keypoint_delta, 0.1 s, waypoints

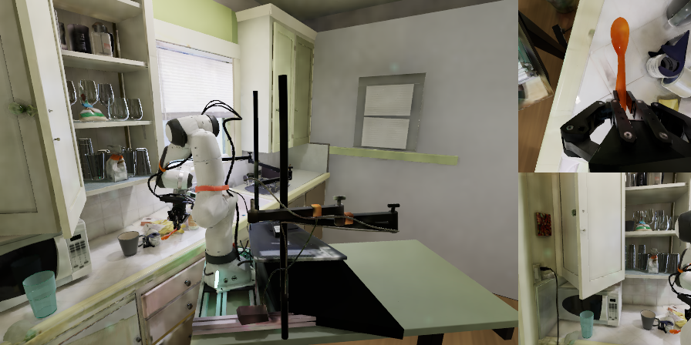R -455 630 1336, -10 97 -23, -94 -2 34, 19. Camera 715, 0 23 97, 100 0 0

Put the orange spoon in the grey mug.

R478469468482500506518501493
